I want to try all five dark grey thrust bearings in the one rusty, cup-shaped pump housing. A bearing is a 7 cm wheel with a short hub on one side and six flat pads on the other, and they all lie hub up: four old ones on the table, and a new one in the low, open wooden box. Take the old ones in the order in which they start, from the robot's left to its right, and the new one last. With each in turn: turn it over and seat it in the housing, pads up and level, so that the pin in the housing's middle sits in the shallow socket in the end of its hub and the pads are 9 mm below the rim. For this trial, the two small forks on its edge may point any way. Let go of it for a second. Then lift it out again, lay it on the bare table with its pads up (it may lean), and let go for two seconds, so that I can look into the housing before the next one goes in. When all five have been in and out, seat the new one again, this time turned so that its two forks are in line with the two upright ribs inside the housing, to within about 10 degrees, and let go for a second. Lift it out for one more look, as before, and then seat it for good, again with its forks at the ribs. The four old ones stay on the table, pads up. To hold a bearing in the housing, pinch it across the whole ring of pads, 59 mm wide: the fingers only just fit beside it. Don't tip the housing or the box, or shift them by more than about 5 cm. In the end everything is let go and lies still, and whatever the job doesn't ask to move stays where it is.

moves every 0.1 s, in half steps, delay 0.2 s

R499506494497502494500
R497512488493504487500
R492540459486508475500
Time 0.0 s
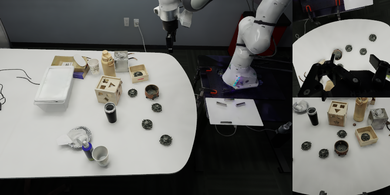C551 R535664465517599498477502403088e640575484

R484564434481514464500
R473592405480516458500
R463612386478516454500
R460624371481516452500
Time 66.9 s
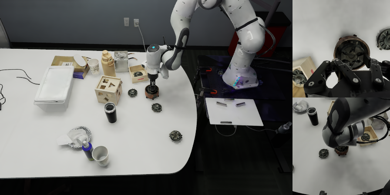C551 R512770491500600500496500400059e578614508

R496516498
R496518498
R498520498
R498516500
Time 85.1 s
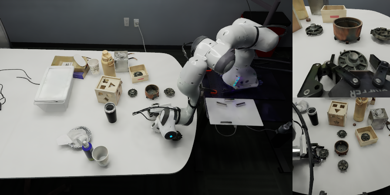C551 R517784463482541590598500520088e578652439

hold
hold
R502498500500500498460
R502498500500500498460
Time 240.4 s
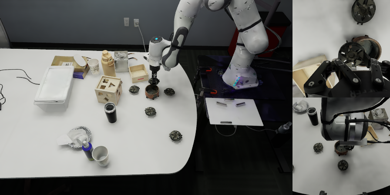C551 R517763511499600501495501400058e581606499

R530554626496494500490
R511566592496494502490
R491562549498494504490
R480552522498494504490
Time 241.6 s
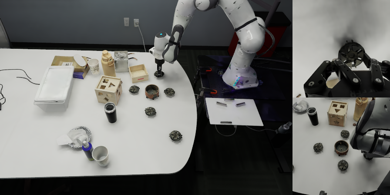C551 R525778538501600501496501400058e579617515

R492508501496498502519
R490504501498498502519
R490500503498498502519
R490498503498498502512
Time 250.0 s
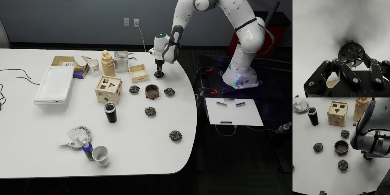C551 R525777537502600501498501400058e580615513

R465378342498500504490
R466410320
R468446320
R469472330
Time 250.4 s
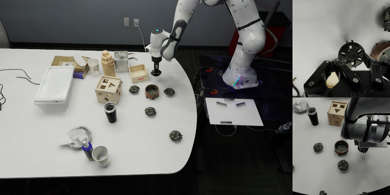C551 R518762522501600501498501400058e583606505

R473496363
R474512393
R480522436
R481528468
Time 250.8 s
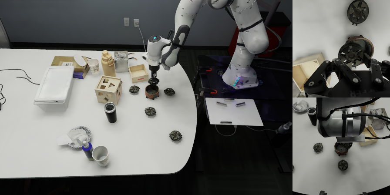C551 R513759497501600501499501400058e582603493

R483520488
R484510498498502504490
R482500498497502506490
R484494496497502506490
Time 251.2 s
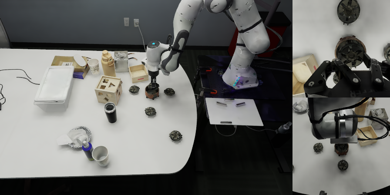C551 R513764491503600501499501400058e580606490

R484490494497502506490
R486490495495502506490
R488492495495502506490
R493494493
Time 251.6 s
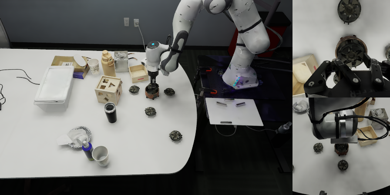C551 R512764492502600501498501400058e579607490

R497494494
R500496496
R502496498
R504496500
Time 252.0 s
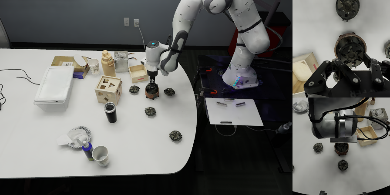C551 R511763491500600500497500400058e579607490

R504496502
R504496502
R504496500
R504496498
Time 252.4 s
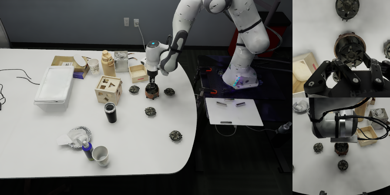C551 R510763491500600500498499400058e579607491

R504498498
R504498498
R504498500
R504500500
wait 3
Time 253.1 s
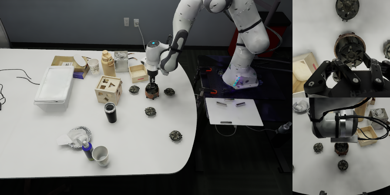C551 R511763491500600499498499400058e579607491

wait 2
R500506500
R500512500
R500516500
R498520500502498500490
R496526500
R496530500
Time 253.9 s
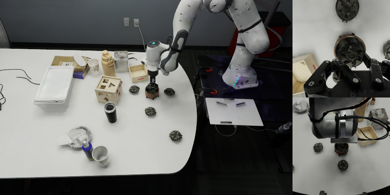C551 R512763491500600499498499400058e579607491

R494534501
R494536501
R492534501
R490528503
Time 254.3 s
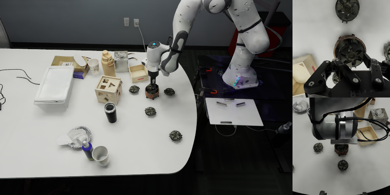C551 R512765491500600499498499400058e579608491

R488524503
R486520503
R486518503
R484524502
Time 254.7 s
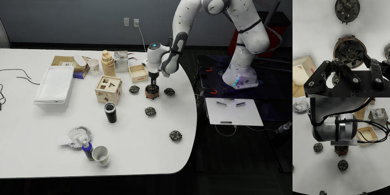C551 R513767490500600499498499400058e578609491

R484530502
R486532503
R488532503
R488526503
R487520505
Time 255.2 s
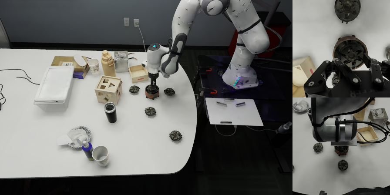C551 R512769490500600499498499400058e577610491

R487520505
R487520505
R490524503
R490526503
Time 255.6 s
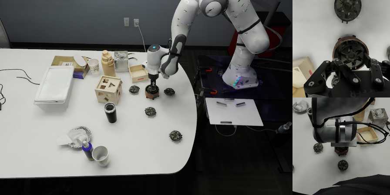C551 R512770490500600499498499400058e576612491

R490522503
R490518503
R489514505
R489512505
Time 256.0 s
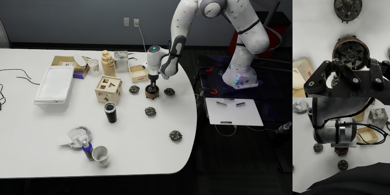C551 R512772490500600499498499400058e575613491

R489512505
R490512503
R494510501
R496506500
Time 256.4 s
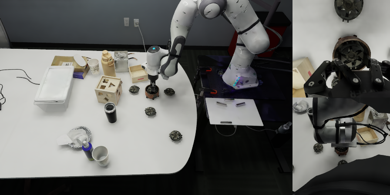C551 R511773491500600500498500400058e575614491

hold
hold
hold
hold
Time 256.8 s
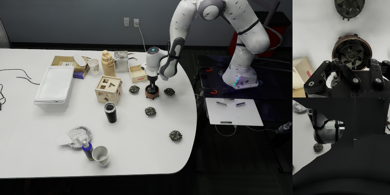C551 R511774491500600500499500400058e574615490

hold
hold
hold
hold
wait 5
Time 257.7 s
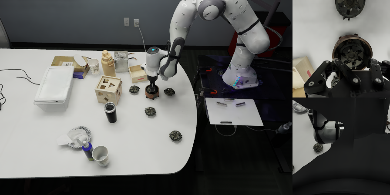C551 R511774491500600500499500400058e574615490

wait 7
R504500500
hold
R502502500
R500502500
hold
R498504500
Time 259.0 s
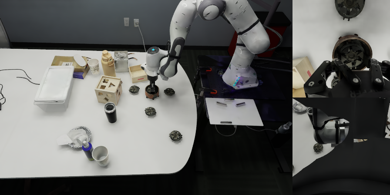C551 R511774491500600500499500400058e574615490

R500504500
R498506500
R498508500
R498512500
R498514500
R498516500
R498518500
R498520500
R498522500
R496524500
R494524501
R492522501
R492522501
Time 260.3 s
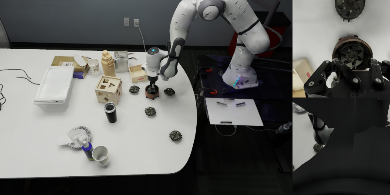C551 R512775491501600500499500400058e574615490

R492522501
R492522501
R492522501
R500500500
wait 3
R496498500
R492498501
R492498501
R492498501
R492498501
R494498499
R494498497
R496498498
R496500498
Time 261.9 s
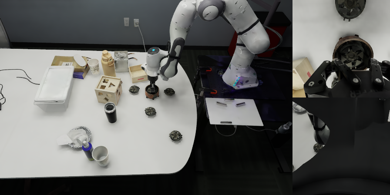C551 R511775491500600500498500400058e574615490

R498504498
R498506500
R500510500
R500512500
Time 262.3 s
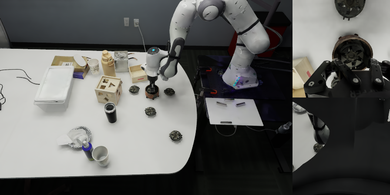C551 R511775491500600500499500400058e573615490

R500512500
R500512500
R498512500
R498512500
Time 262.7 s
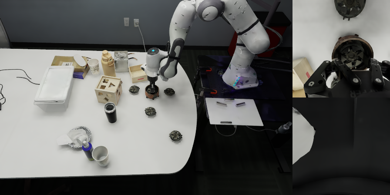C551 R511776491500600500499500400058e573616490

R498514500
R498514500
R498514500
R498514500
R498514500
R498512500
R500500500
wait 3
R500500500500500500514
R500500500500500500512
R500500500500500500512
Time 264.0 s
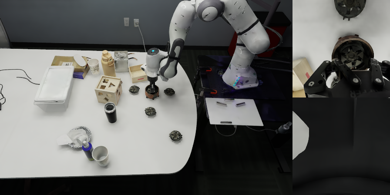C551 R511776491500600500499500400058e573616490

R502500500500500500506
R502500500500500500506
R502500500500500500506
R502500500500500500506
R502500500500500500506
R502500500500500500506
R502500500500500500506
R502500500500500500506
R502500500500500500506
R502500500500500500506
R502500500500500500506
R502500500500500500506
R502500500500500500506
R502500500500500500506
R502500500500500500506
R502500500500500500496
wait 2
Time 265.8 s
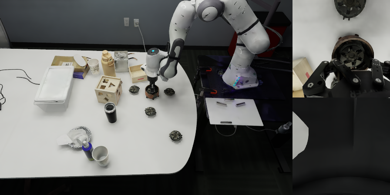C551 R511776491500600500499500400064e573616490

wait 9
R504496500
R504492500
R504488500
R506484501
R506482501
R504480500
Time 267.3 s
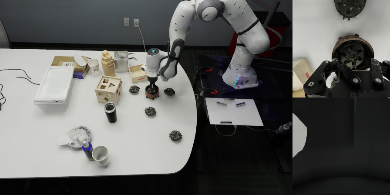C551 R511776491500600500499500400060e573616490

R500482500
R498484500
R498486500
R498486500
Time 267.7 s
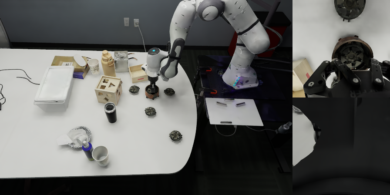C551 R512775491500600500499500400060e573616490

R498488500
R500490500
R502494500
hold
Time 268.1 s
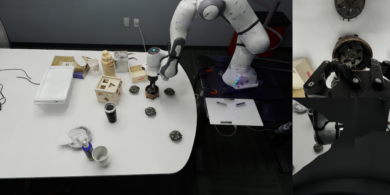C551 R511774491499600500499500400060e574615490

hold
hold
hold
hold
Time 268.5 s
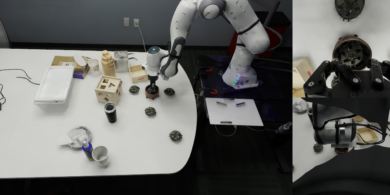C551 R512773491500600500499500400060e574614490

hold
R500496500
R502490500
R504476498
R508464499
R508440499
R508420499
R508400499500500500528
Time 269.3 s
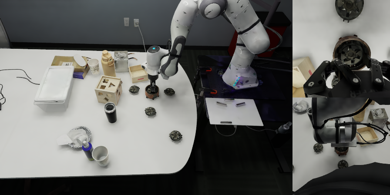C551 R512770491500600500499500400060e577611490

R508390497500500500528
R509394495500500500525
R509404495498500500515
R511428495498500500506
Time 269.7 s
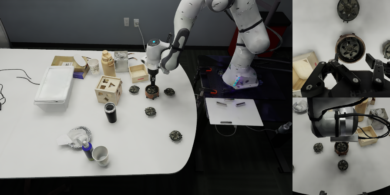C551 R511756491500600501498501400082e583602490

R509450495
R508474497
R504490496
R502498496
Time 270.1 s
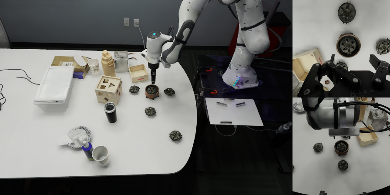C551 R512746491500600501499501400088e589596490

hold
hold
R496500496
R496500498
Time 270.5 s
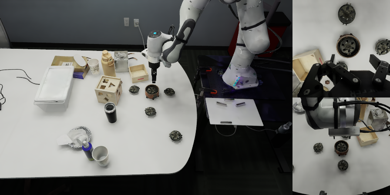C551 R513746491501600501499501400088e590595490

hold
hold
hold
hold
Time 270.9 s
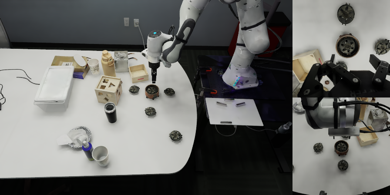C551 R513746491501600500498500400088e590595490

hold
hold
hold
hold
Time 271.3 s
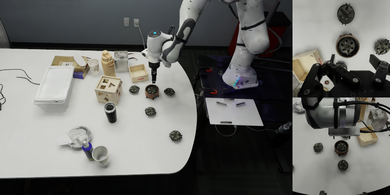C551 R513746491501600500498500400088e590595490

hold
hold
hold
hold
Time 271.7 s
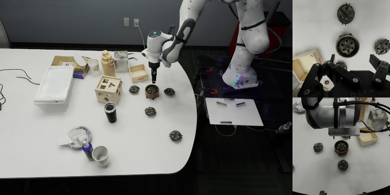C551 R513746491501600500498500400088e590595490

hold
hold
hold
hold
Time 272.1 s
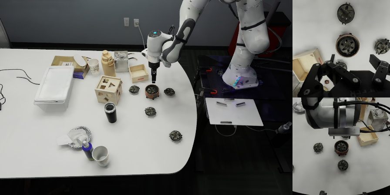C551 R513746491500600500498500400088e590595490

done
